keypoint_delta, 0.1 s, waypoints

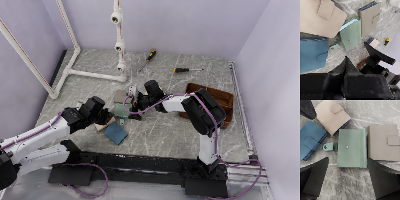R -85 851 461, -88 48 7, 9 1 100, 88. L -175 805 405, 17 79 58, 23 -61 76, 0. Camera 910, 2 85 52, 100 -2 0

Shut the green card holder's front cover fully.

R507510504503508497505507506 L501500500498500500498500500
